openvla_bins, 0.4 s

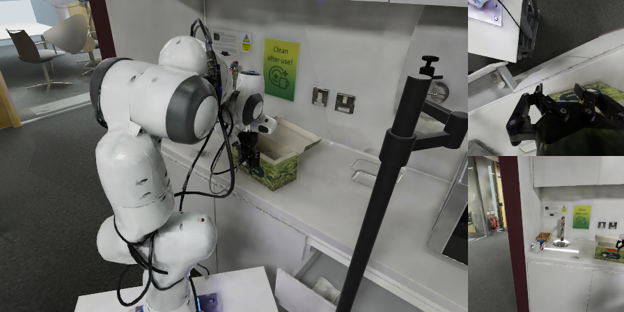R 44 43 1066, -1 84 54, -40 -50 77, 80. Camera 717, 0 -85 -52

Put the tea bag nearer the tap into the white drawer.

77 92 189 128 153 142 233
